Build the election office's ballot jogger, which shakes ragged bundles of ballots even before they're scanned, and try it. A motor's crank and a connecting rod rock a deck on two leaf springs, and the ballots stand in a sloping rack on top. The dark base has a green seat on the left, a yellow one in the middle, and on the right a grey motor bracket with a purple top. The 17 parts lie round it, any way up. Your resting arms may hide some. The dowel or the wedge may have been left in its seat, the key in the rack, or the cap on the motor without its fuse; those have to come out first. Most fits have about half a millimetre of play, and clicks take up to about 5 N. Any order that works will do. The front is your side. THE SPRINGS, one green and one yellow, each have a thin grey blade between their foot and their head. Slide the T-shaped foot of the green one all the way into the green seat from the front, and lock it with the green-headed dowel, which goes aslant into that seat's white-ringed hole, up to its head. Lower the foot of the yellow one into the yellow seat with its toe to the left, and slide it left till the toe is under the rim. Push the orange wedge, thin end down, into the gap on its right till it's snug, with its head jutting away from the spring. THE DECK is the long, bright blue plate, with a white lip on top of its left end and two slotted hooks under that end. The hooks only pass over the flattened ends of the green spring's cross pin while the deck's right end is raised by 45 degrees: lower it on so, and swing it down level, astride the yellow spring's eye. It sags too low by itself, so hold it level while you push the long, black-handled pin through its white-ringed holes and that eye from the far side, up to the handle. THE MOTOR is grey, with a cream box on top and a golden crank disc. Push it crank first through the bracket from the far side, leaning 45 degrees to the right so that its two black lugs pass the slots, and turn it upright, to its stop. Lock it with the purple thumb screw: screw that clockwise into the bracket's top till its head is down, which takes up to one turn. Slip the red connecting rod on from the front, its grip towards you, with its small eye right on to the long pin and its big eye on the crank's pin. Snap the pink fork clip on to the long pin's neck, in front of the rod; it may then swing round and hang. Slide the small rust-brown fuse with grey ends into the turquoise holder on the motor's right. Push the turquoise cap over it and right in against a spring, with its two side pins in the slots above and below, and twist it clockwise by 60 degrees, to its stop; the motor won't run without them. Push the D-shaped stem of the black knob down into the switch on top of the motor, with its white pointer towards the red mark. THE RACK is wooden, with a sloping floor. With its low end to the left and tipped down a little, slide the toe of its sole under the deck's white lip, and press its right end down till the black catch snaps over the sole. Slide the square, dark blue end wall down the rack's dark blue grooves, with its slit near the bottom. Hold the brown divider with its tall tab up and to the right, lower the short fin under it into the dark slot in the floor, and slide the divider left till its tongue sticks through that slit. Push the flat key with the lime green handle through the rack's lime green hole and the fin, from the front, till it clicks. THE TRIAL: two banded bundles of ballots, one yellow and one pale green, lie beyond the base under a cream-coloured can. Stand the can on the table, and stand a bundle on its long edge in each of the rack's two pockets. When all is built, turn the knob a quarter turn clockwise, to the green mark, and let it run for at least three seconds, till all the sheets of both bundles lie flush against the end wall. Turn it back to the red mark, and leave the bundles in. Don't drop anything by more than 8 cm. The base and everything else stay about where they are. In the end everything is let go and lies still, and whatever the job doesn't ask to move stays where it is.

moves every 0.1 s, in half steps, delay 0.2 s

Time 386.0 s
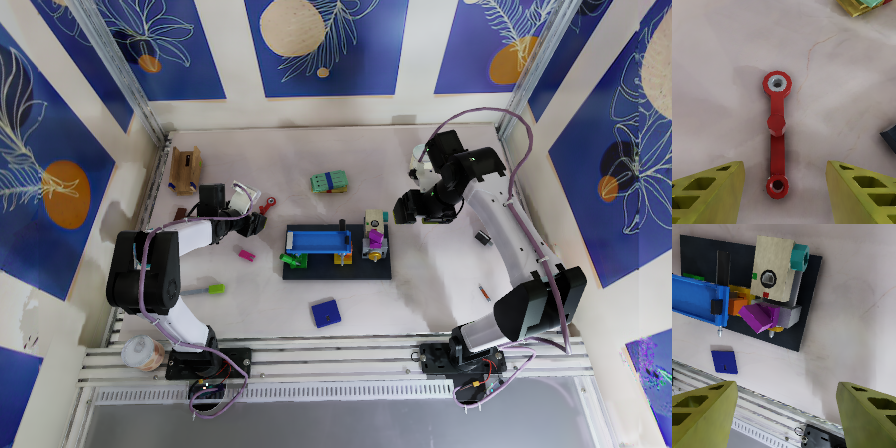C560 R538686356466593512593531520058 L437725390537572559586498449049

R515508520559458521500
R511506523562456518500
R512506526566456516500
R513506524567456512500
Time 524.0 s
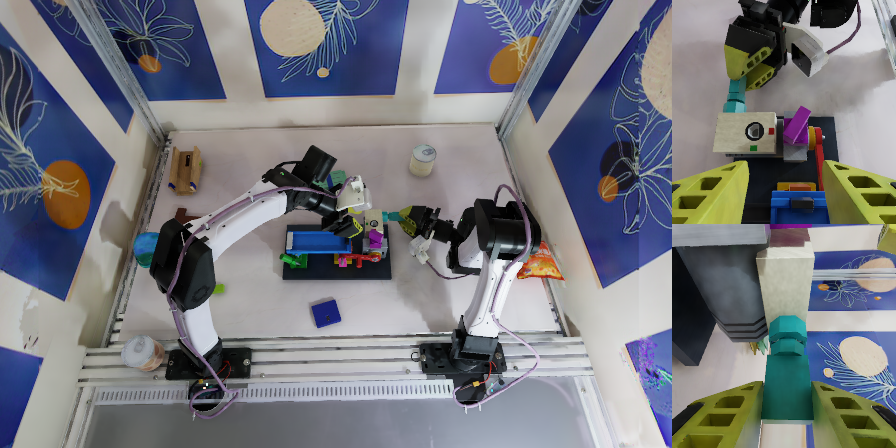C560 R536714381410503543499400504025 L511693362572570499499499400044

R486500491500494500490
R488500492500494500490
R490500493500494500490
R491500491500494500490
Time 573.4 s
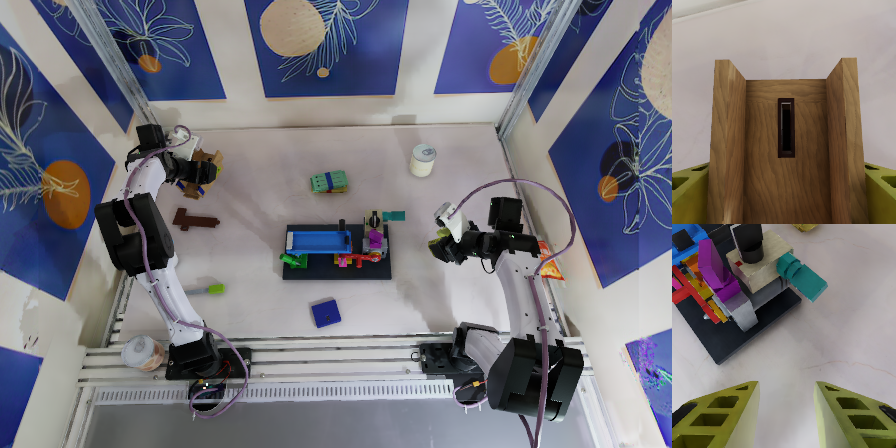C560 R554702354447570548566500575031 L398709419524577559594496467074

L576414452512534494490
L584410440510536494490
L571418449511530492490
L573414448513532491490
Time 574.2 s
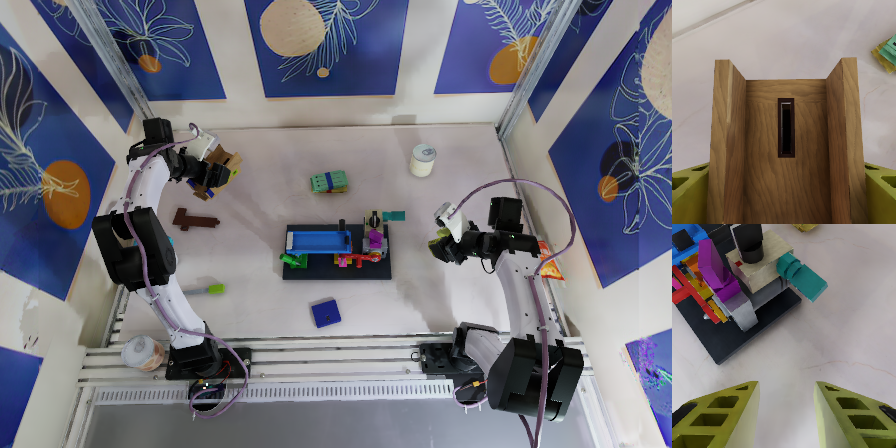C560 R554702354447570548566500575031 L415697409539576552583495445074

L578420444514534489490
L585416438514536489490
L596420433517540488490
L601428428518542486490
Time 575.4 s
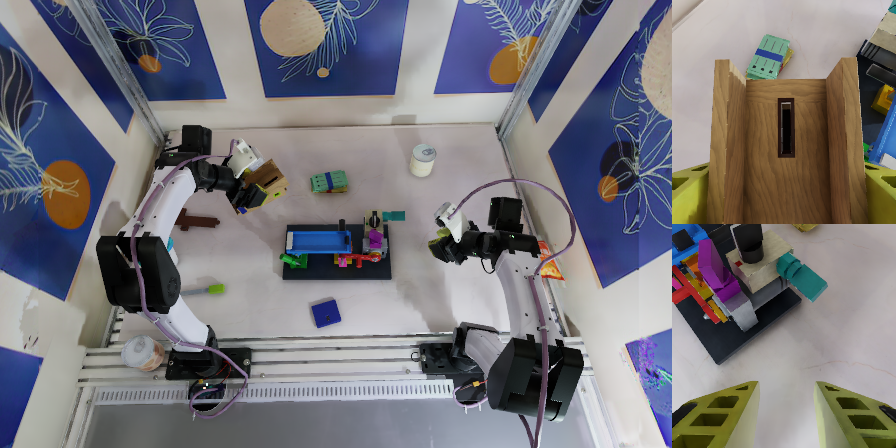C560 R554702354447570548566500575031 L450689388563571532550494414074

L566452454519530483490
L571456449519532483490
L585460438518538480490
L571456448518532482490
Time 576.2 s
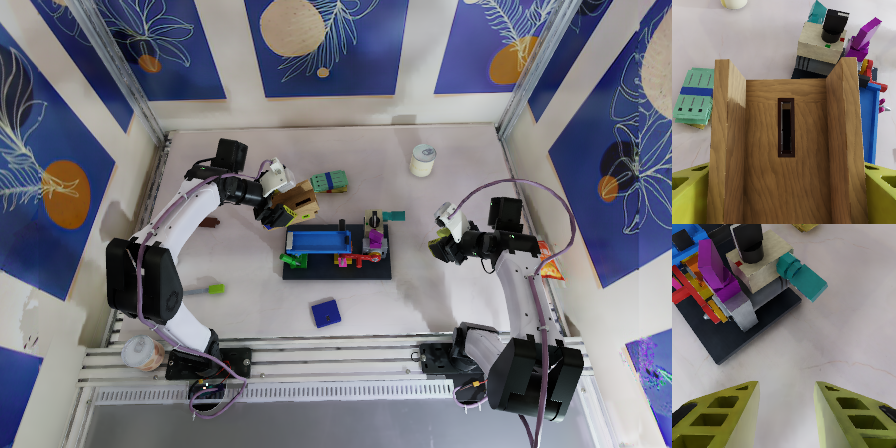C560 R554702354447570548566500575031 L470692375573567516526495404074

L562456448515530478490
L556456451515528478490
L559458451514528480490
L554458452512528479490
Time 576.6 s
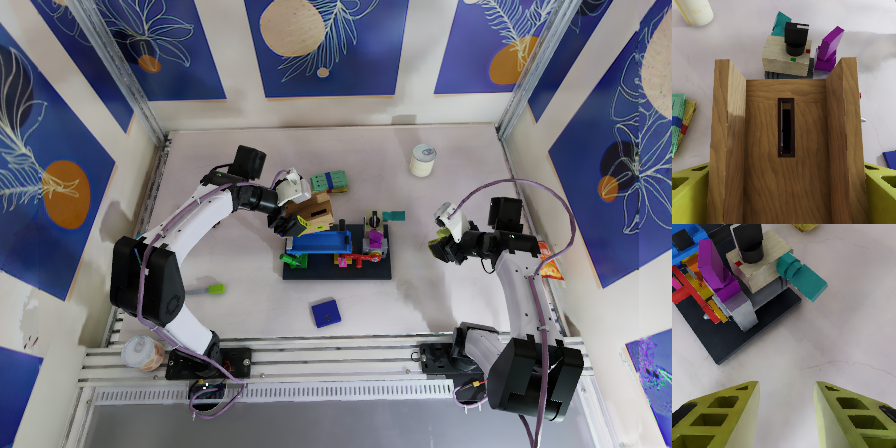C560 R554702354447570548566500575031 L480694368576565508514496401074

L541462460509524480490
L532468466509520482490
L528476469508518484490
L524476472506516483490
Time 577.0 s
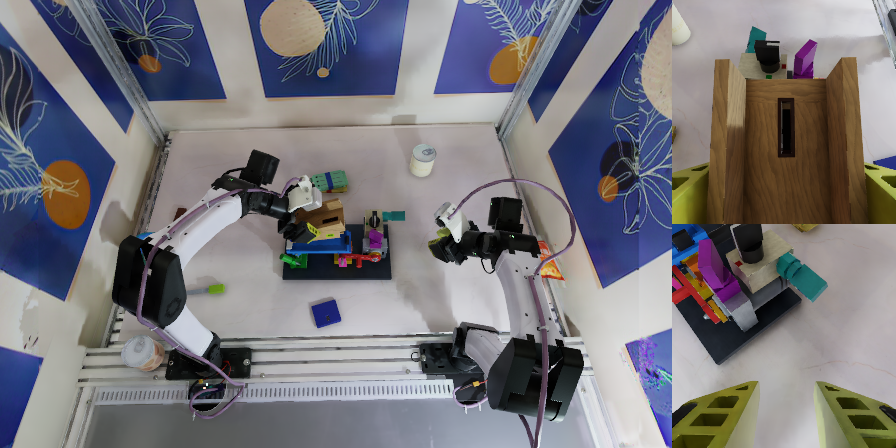C560 R554702354447570548566500575031 L486694364578563502505498400074

L517476477506512483490
L513478482505510485490
L511482481505510485490
L512476484505510485490
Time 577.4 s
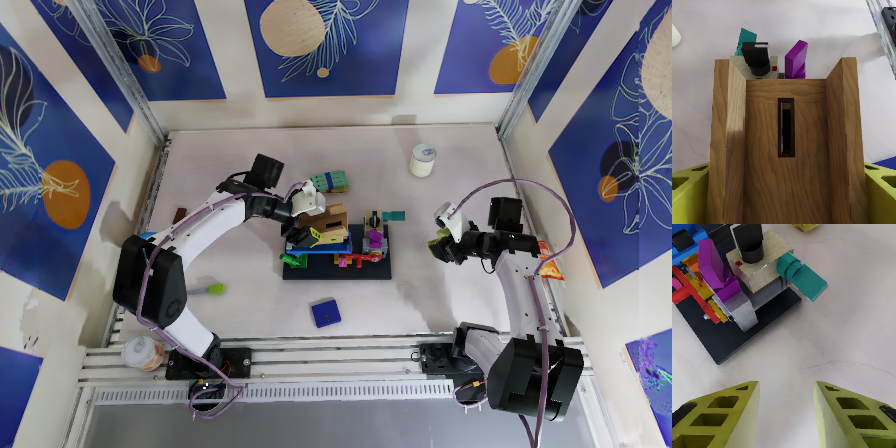C560 R554703354447570548566500575031 L488696362578563501502498400074

L510476483502510486490
L511476481502510486490
L511474481502510486490
L511474481502510486490
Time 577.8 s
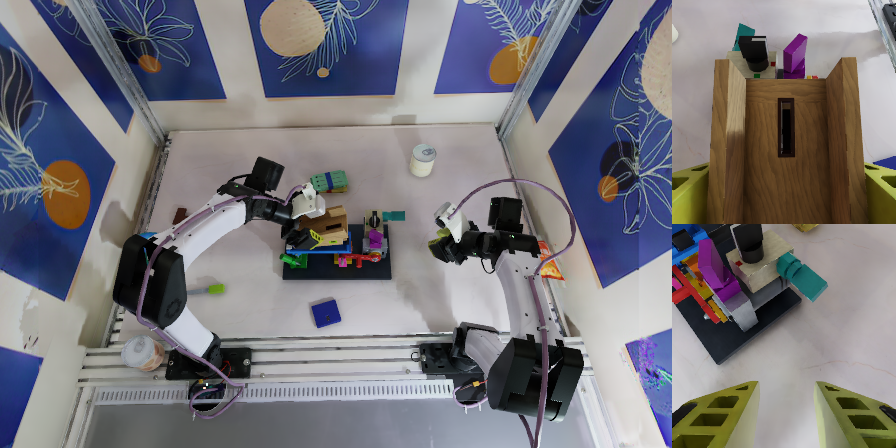C560 R554703354447570548566500575031 L488697362578563501502498400074

L511472481502510487490
L511472481502510487490
L511472481502510487490
L511472481502510487490
L510474483502508487490
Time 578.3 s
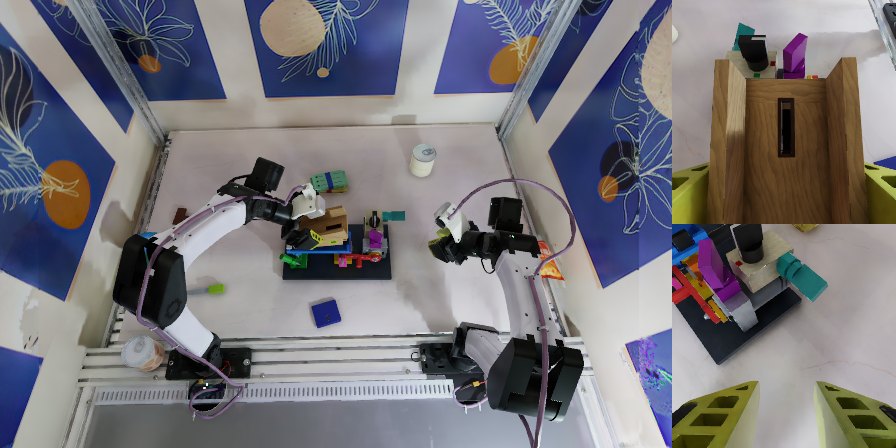C560 R554703354447570548566500575031 L488697361578562500502498400074

L506476487501506489490
L504478491502504492490
L502480496503502493490
L500486500
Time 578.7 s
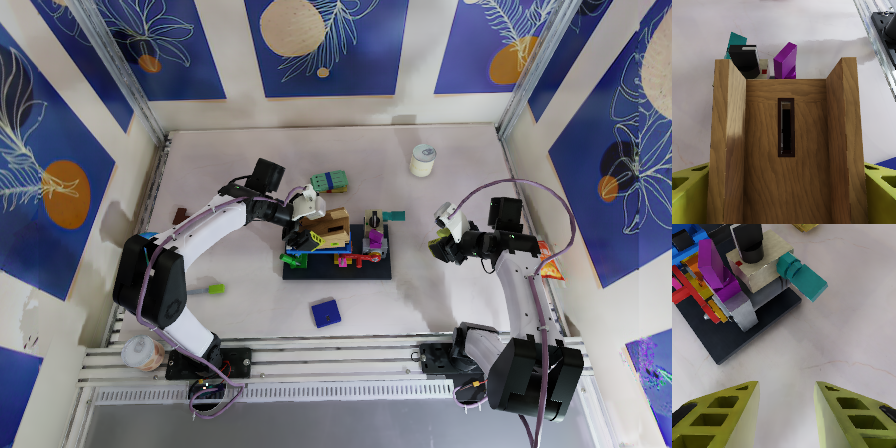C560 R554703354447570548566500575031 L489696360580559497499497400074

L499494502
L498502504
L496506503
L496506503
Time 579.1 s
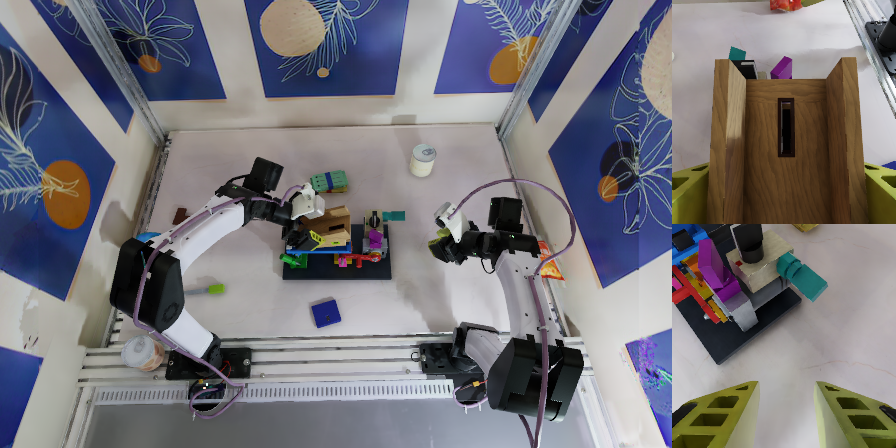C560 R554703354447570548566500575031 L490693359582557497497499400074

L498504504
L498502504
L498502504
L498502504
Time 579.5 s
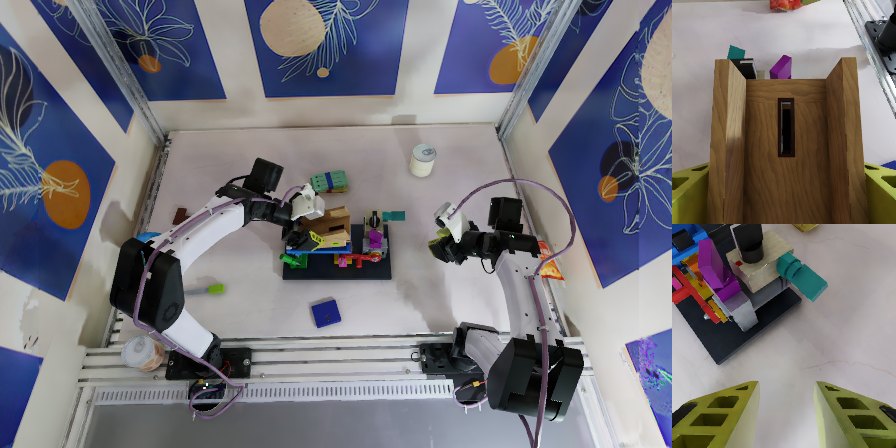C560 R554703354447570548566500575031 L490694359582557497497499400074

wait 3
L499504502
L499506502
L500508500
L499510497
L499512497
L498508499
hold
hold
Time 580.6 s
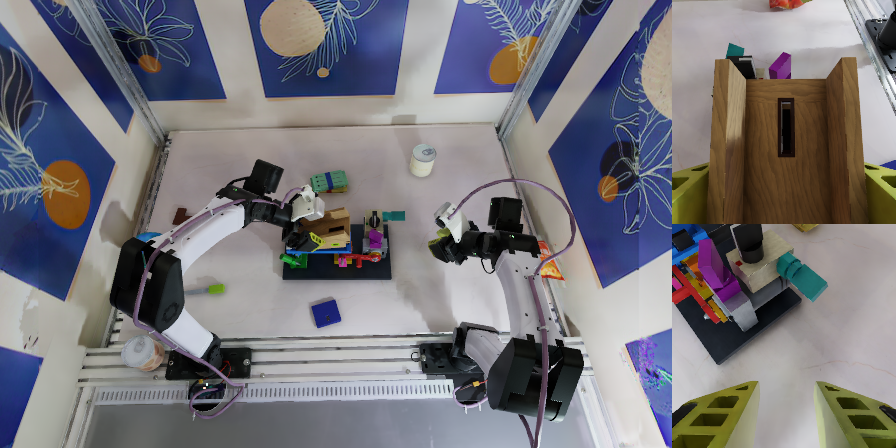C560 R554703354447570548566500575031 L490695359582557497497499400074

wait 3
L499504502
L499506502
L499508502
L500510500
L502510501
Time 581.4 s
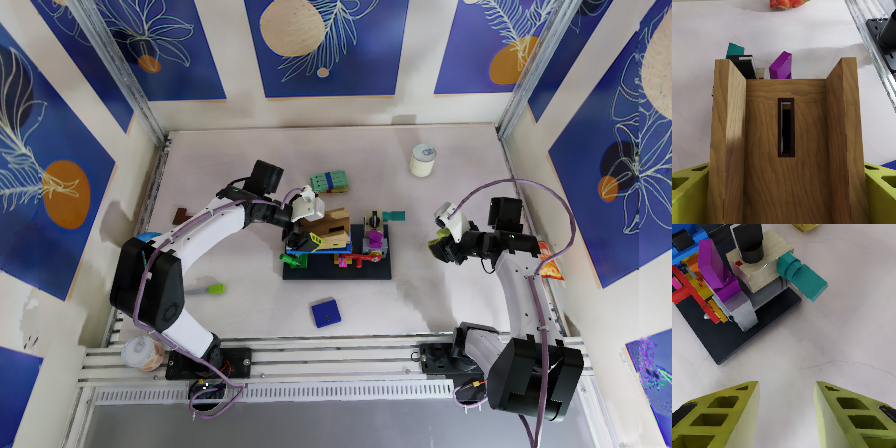C560 R554703354447570548566500575031 L490695359582557497497499400074

L502510501
L501508503
L501508503
L501508503
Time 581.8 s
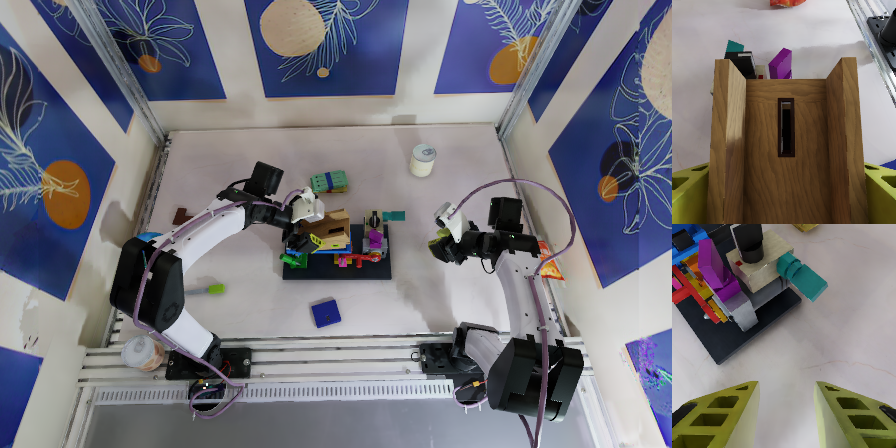C560 R554703354447570548566500575031 L489696359582557498498499400074

L499510502
L500510500
L500510500
L502510501
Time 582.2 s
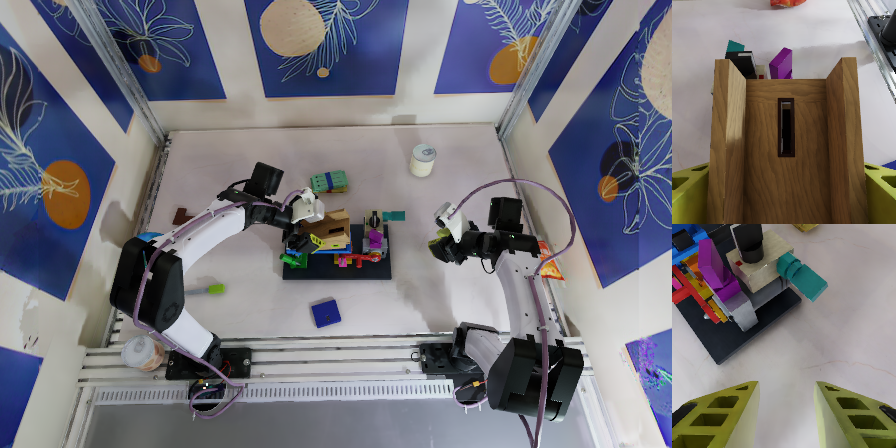C560 R554703354447570548566500575031 L489697359582557498498500400074

L501510503
L501512503
L501514503
L500514500
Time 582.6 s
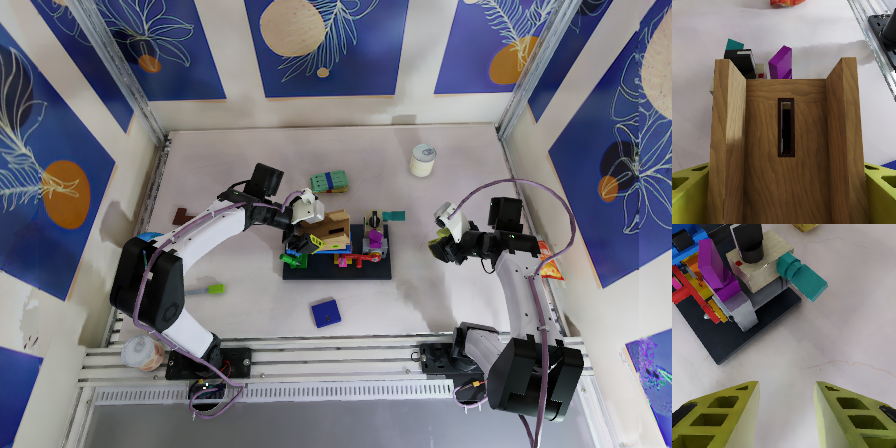C560 R554703354447570548566500575031 L489697359582557498498500400074

L500514500
L500512500
L501508503
L501508503
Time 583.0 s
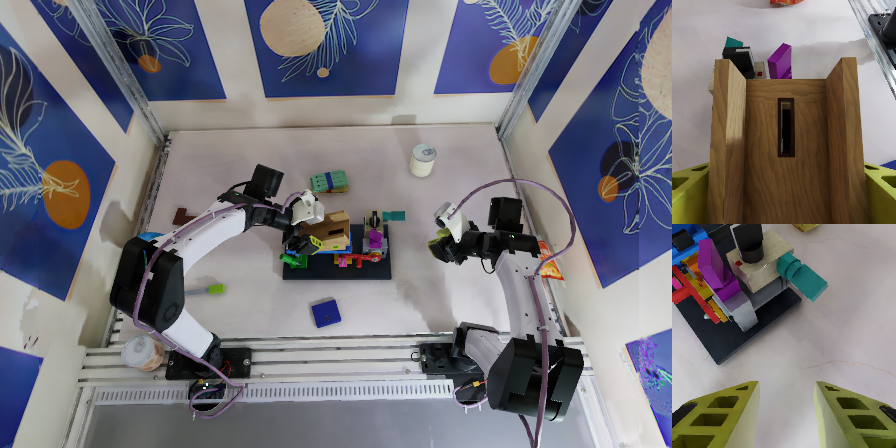C560 R554703354447570548566500575031 L489698358582557498498500400074

L501508503
L501508503
L501508503
L501508503
L502508501
L500504500
L500502500
hold
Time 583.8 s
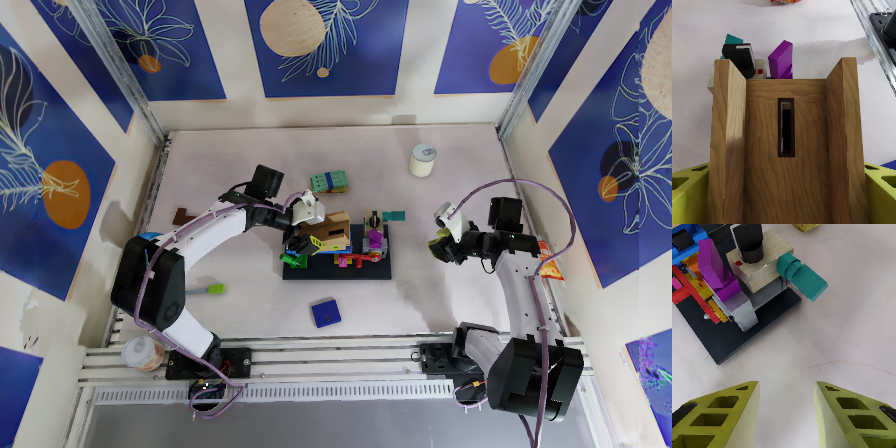C560 R554703354447570548566500575031 L489699359582557498498499400074

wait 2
L495504502499500502490
L489506504
L486508502498500504490
L485508499
L480508499
L478510500497500505490
L478510500
L479510501499498506490
L480510499499498506490
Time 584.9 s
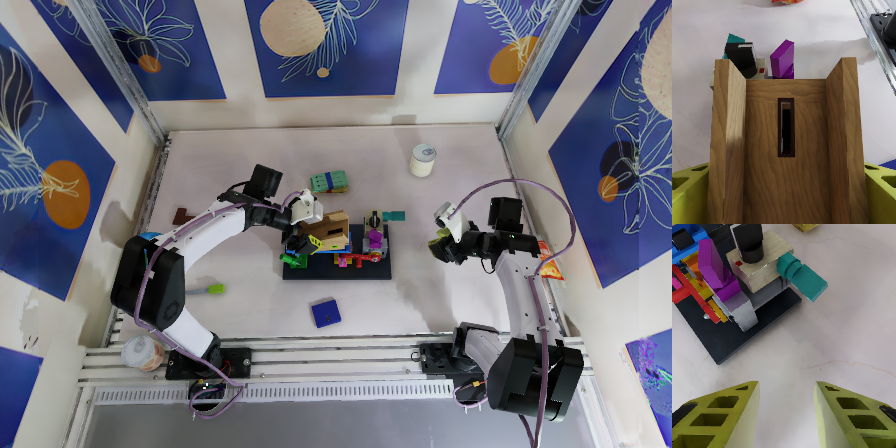C560 R554703354447570548566500575031 L489699359582557498498499400074

L482510500499498506490
L482510500499498506490
L482510500499498506490
L482510500499498506490
L483510499499498506490
L485510499499498506490
L487510498499498506490
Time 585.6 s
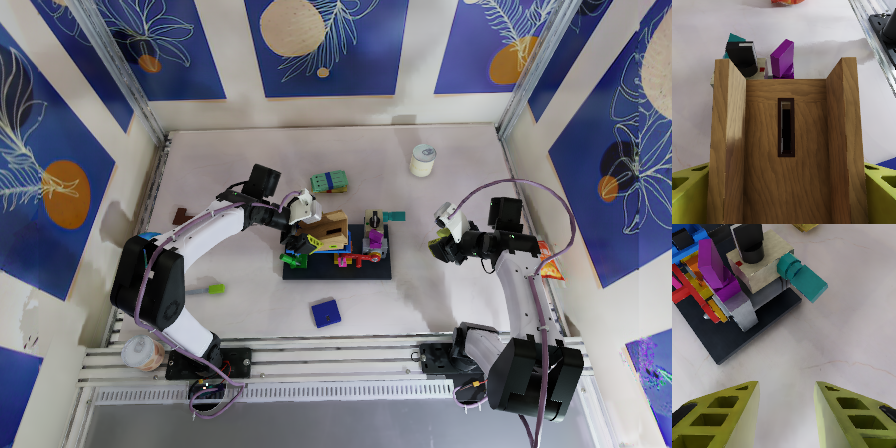C560 R554703354447570548566500575031 L488699359583556498498499400074

L488510501499498506490
L490510502499496506490
L493508501499496506490
L495508502497496505490
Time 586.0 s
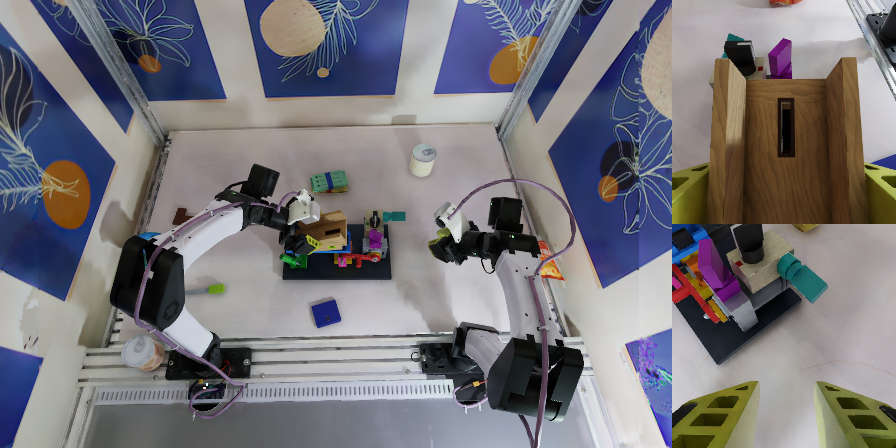C560 R554703354447570548566500575031 L487699359583556497497499400074

L497508501
L497506501
L497506501
L497506501
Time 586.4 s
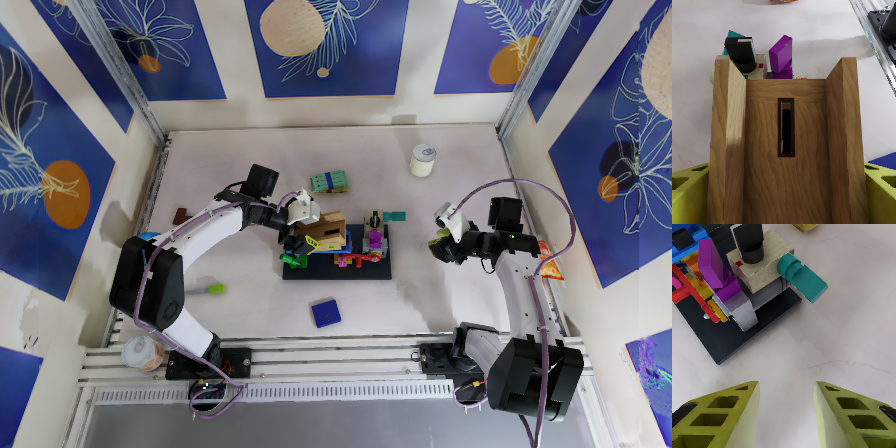C560 R554703354447570548566500575031 L487699359582557498497499400074

L497506501
L497506501
L499506502
L499506502
L499506502
L499506502
L499506502
L498510499498498508490
L499516497498496513490
L499522497498496519490
L502526496498496523490
L504526497497496525490
L502526496495496524490
L500526496492496521490
